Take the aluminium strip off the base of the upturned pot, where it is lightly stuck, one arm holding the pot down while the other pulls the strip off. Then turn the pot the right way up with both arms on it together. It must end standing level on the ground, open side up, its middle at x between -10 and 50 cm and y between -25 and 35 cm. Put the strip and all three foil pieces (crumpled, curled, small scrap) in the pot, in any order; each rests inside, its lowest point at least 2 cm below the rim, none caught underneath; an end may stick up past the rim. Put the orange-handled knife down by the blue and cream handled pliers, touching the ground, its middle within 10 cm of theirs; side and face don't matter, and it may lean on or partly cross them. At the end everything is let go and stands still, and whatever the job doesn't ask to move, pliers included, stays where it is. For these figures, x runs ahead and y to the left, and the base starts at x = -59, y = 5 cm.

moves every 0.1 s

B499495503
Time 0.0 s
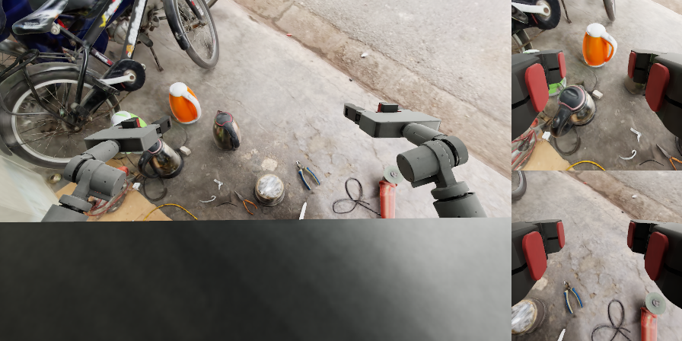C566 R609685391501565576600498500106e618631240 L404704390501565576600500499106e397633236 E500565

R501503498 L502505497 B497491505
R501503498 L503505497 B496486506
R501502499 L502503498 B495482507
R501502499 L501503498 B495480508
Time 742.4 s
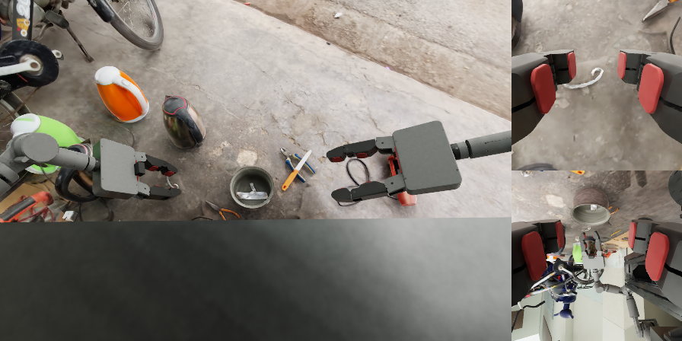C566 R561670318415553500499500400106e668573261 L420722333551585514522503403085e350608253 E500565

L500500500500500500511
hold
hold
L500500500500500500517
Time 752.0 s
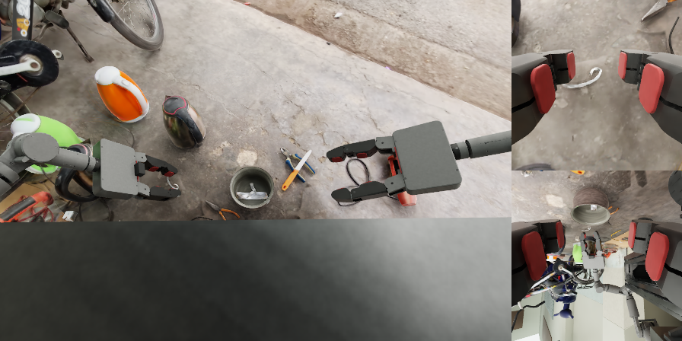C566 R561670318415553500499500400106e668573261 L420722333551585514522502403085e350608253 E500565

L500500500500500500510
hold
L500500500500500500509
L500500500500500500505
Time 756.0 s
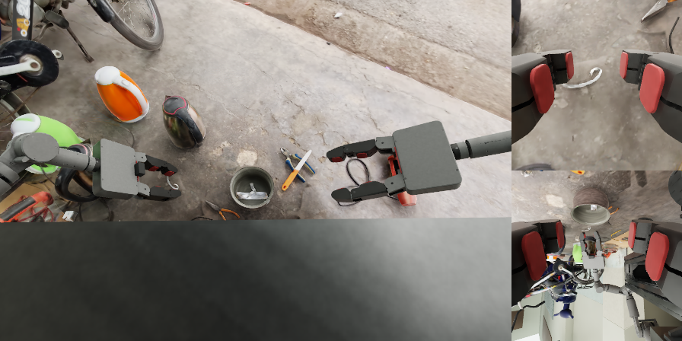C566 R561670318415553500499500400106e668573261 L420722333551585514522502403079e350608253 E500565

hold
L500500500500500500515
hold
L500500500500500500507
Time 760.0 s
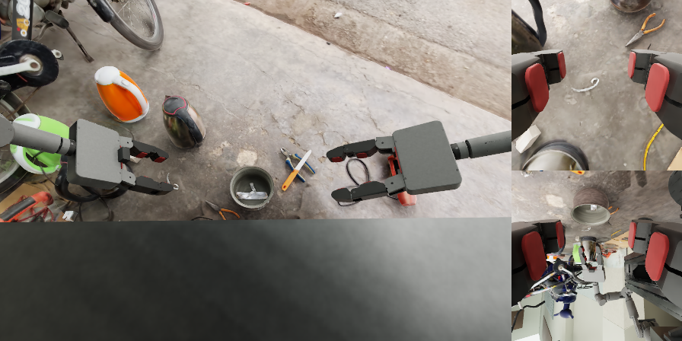C566 R561670318415553500499500400106e668573261 L420694333551585514523502403106e341599252 E500565

L499493500
hold
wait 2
B500495500
B499490500
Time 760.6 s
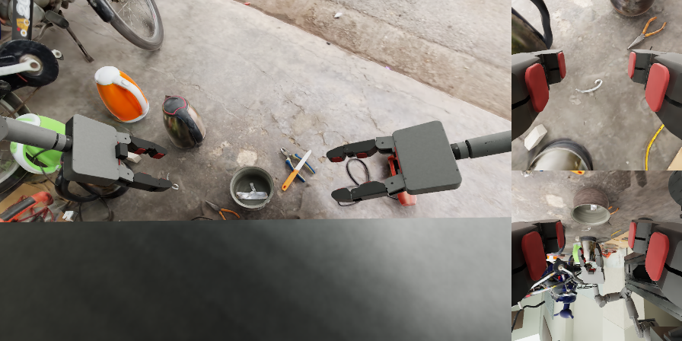C566 R561670318415553500499500400106e669573261 L420692334551585515523503403106e341598252 E500565

B499485500
B499482500
B499480500
B499479500
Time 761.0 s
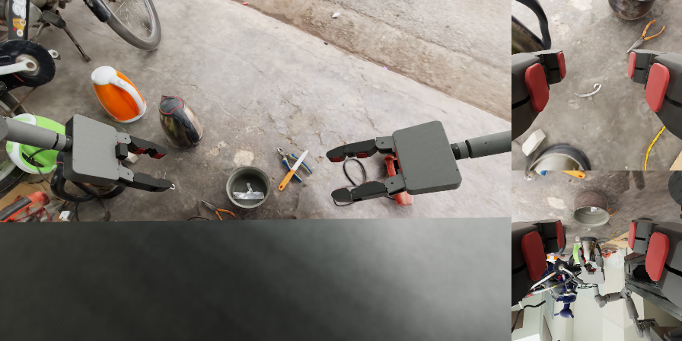C566 R563671322415553500500500400106e670574265 L421693336551585515523503403106e342599255 E500565

B498479500
B498479500
B498479500
B498479500
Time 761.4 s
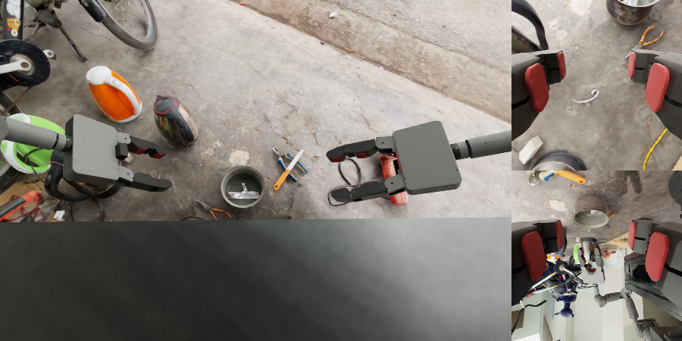C565 R563675322415553500500500400106e671578265 L422697337551585515523503403106e343603255 E500565

B499479500
B499479500
B499480500
B498480499
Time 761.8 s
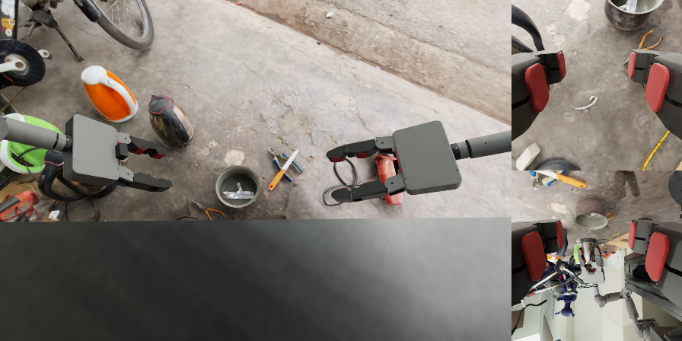C566 R558669327415553500499500400106e665572270 L416691342551585515523503403106e337597261 E500565

B498480499
B498479500
B498479500
B498479500
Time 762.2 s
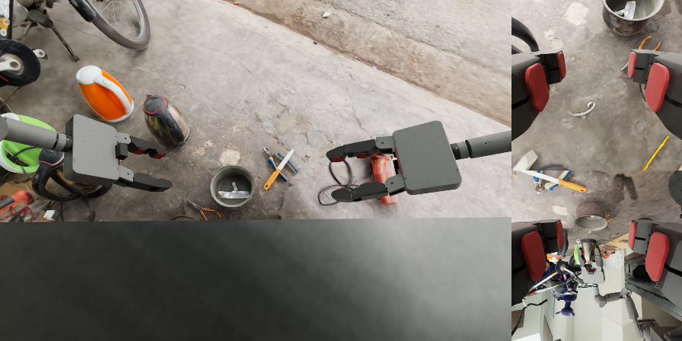C565 R561671325415553499501500400106e669574270 L419693338551585516525503403106e341599255 E500565

B498479500
B499479499
B499479500
B499479500
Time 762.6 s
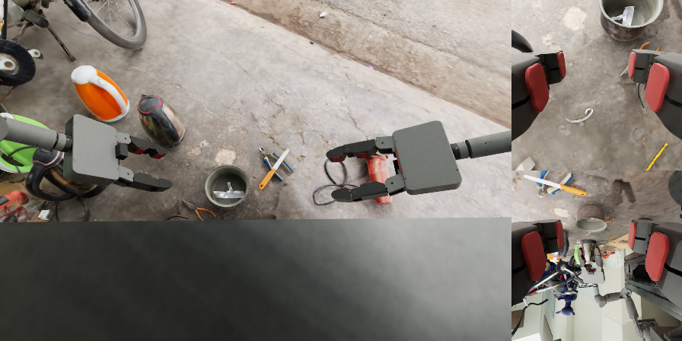C565 R559670327415553500500500400106e666573270 L417692341551585515523503403106e338598260 E500565

B498479500
B498479500
B498479500
B498479500
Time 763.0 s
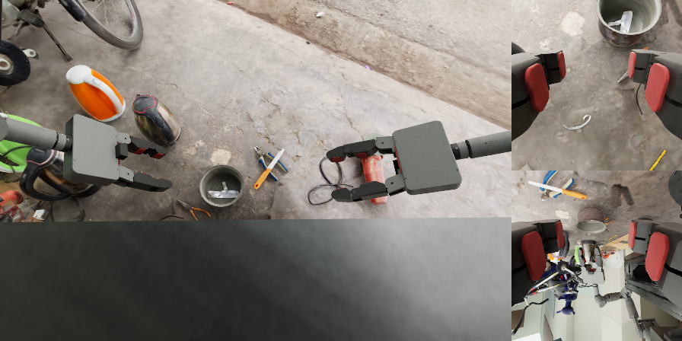C566 R563672323415553501499500400106e670576266 L421694339551585515523503403106e342600258 E500565

B499480500
B499480500
B499480500
B498479499
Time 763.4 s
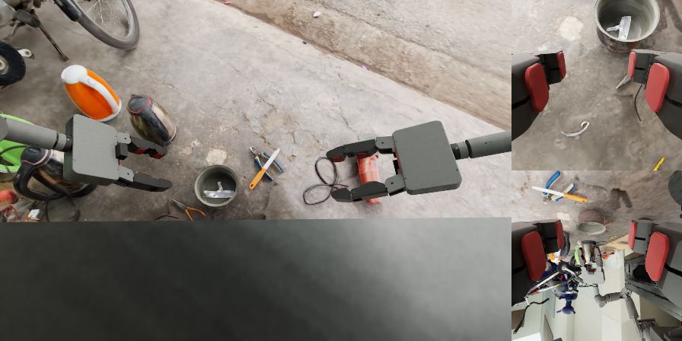C566 R562673322415553501499500400106e669577265 L421695338551585515522503403106e341601257 E500565

B498479500
B498479500
B498479499
B498479500
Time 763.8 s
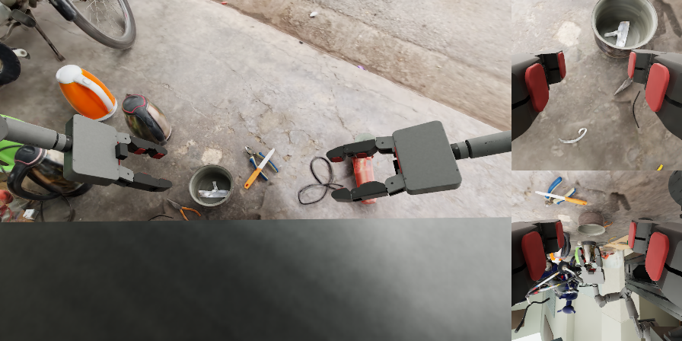C566 R563673318415553500499500400106e670576261 L421695333551585515523503403106e342601251 E500565

B498479500
B498479500
B499479500
B499479500
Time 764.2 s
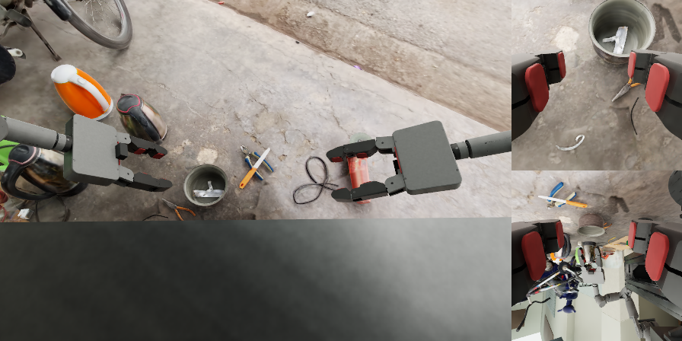C566 R566672320415553501499500400106e672575262 L424694337551585514522503402106e344600256 E500565

B499479500
B498480499
B498480500
B498480500
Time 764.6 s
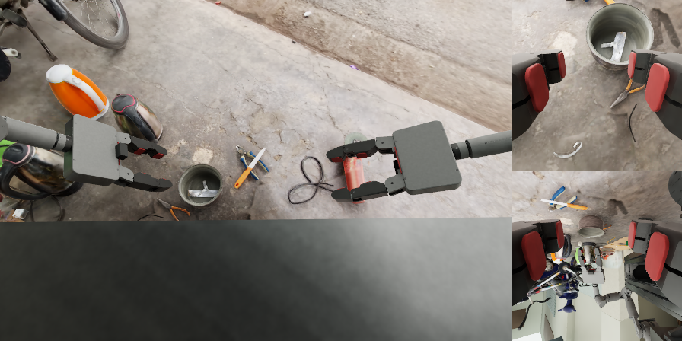C566 R561670324415553500500500400106e668574268 L419692339551585515523503403106e340599257 E500565

B498479500
B499479500
B499479499
B499479500
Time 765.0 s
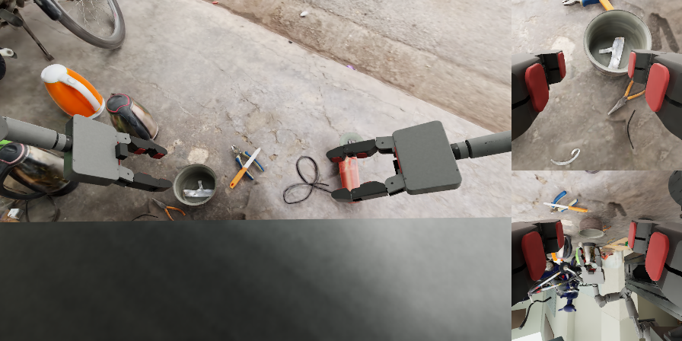C566 R560671324415553499501500400106e668575268 L418693337551585516524503403106e340599254 E500565

B498479500
B498479500
B498479500
B498479500
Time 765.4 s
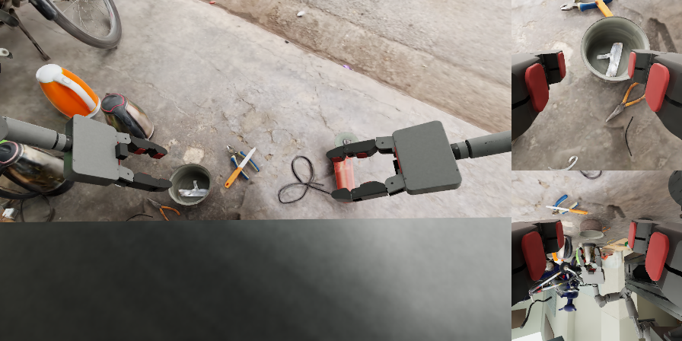C566 R564672321415553501499500400106e670575263 L422694337551585514522503403106e342600256 E500565

B499484500
B499489500
B499494499
hold
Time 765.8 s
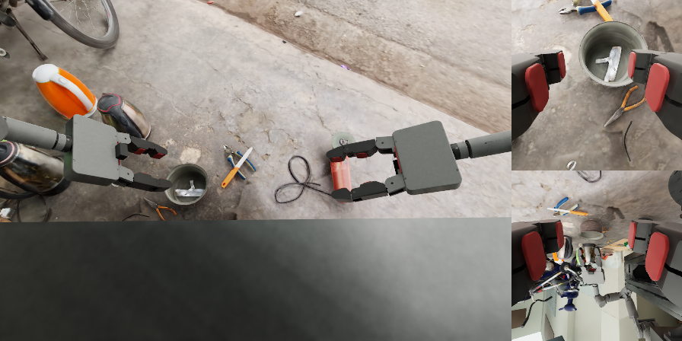C566 R562671323415553500500500400106e670575266 L421693337551585515523503403106e341599255 E500565

hold
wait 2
L502499498e500500498
L505497494499498496500e499502491
L507494489498496491500e498505480
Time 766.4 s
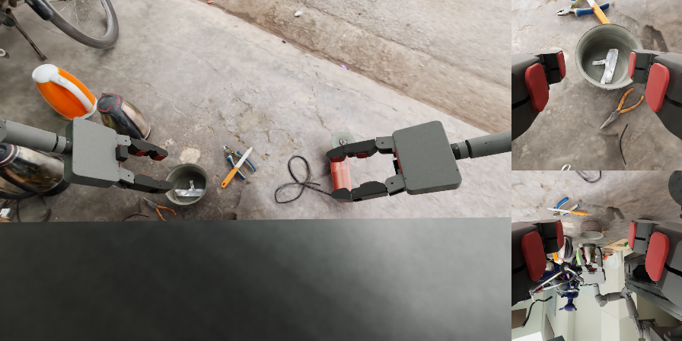C566 R562671323415553500500500400106e670575266 L422693335554583515525501403106e341600252 E500565

L508490487499494487500e496505470
L506485487500492485500e495504462
L500479490501489484500e496502456
L491473496503487484500e496499453
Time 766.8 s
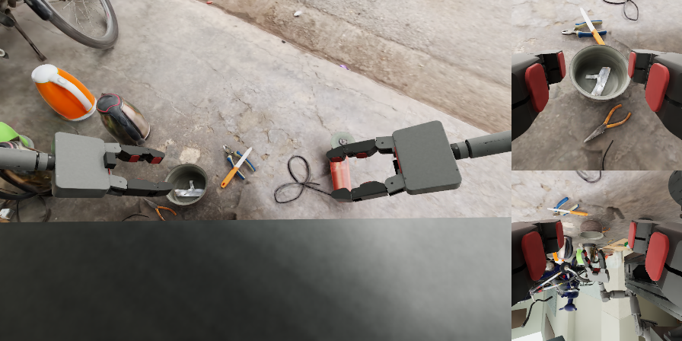C566 R562671323415553500500500400106e669575266 L423685331568569524537495407106e340601237 E500565

L481470502505486486500e496494452
L472467505506486488500e497490454
L464464508507486491500e498487456
L461463510508486493500e498484460
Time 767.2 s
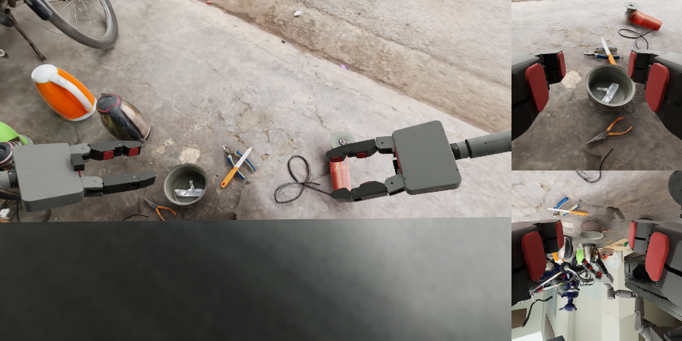C566 R562671323415553500500500400106e669575266 L410671334571554545555498416106e339597218 E500565

L460467510508488496500e499483465
L465471508507490498500e499485472
L473476506506493499500e500487479
L484486503503496499500e500492488
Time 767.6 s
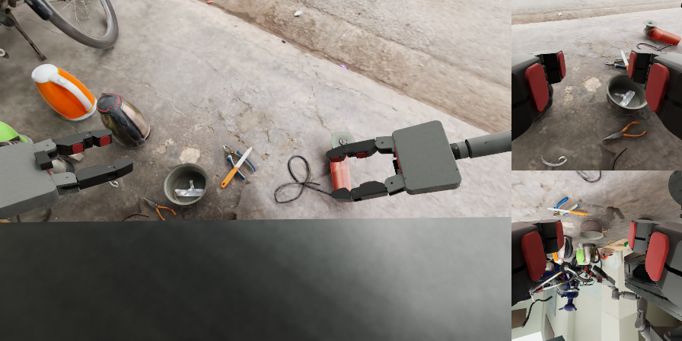C566 R562671323415553500500500400106e669575266 L397659337566547559565504424106e339592207 E500565

L494495501e500497495
hold
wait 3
L498501501500499500500e501501498
L494506505500496500500e502502498
